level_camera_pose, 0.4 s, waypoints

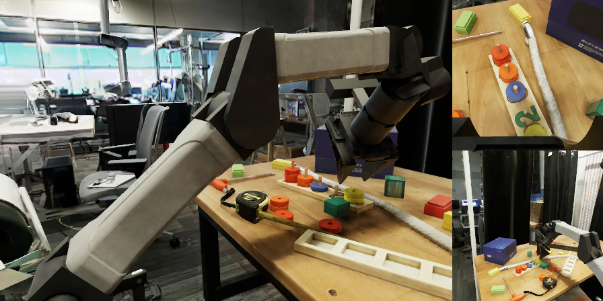R 240 171 543, -9 69 71, 98 -4 17, 48. Camera 234, 0 20 98, 100 2 0
R560543386491569571598496517048

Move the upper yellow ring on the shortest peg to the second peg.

R561545386489570571599499516048
